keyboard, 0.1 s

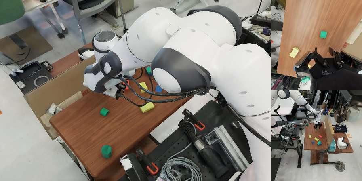R -109 906 667, -1 100 1, -92 -2 40, 55. Camera 972, 0 79 61, 100 0 0

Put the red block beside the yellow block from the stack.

> d7 w12 q2
